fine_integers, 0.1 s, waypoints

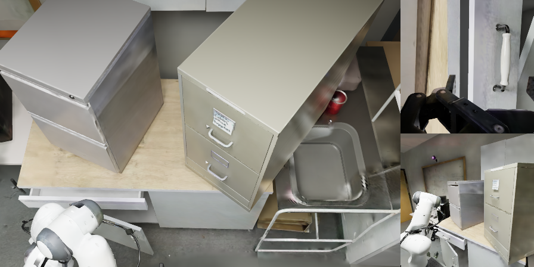R 378 280 3, 85 -22 -47, -48 2 -88, 88. Camera -115 -304 1752, 47 0 -88, 0 -100 0
37845,28031,302,-14887,17310,-11297,8760

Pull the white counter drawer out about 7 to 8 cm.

done
